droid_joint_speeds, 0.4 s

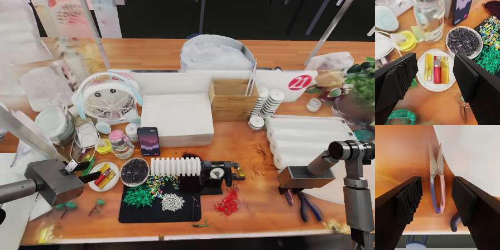R joints 122 -87 -65 -86 7 122 1, 369 -374 20, -8 0 -100, -2 -100 0, 42. L joints 78 90 -98 -114 -28 82 14, 431 361 103, 51 -41 -76, -63 -78 0, 51. Camera 186 50 749, 56 -5 -83, -3 -100 3

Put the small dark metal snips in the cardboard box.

[-0.02, -0.02, 0.01, 0.02, -0.01, -0.05, 0.02, 0.95, 0.00, 0.00, 0.00, 0.00, 0.00, 0.00, 0.00, 0.30]
